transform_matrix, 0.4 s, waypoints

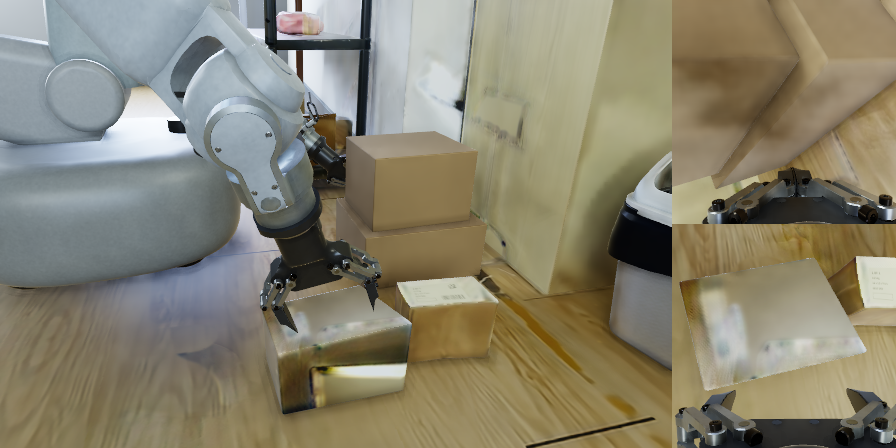R 286 -661 163, 33 21 -92, 94 -19 29, 97. L 534 -111 102, 69 -42 -59, -45 38 -81, 0. Camera 159 -1120 507, 25 88 -41, 96 -27 1
right matrix: 0.119 0.938 0.325 0.286 0.958 -0.195 0.211 -0.661 0.261 0.287 -0.922 0.163; gripper: 0.097
left matrix: -0.560 -0.453 0.693 0.534 -0.825 0.383 -0.417 -0.111 -0.077 -0.805 -0.588 0.102; gripper: 0.000

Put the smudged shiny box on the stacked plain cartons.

right matrix: 0.014 0.967 0.253 0.303 0.978 -0.066 0.196 -0.674 0.206 0.245 -0.947 0.155
left matrix: -0.558 -0.457 0.692 0.533 -0.826 0.387 -0.410 -0.112 -0.080 -0.801 -0.594 0.103
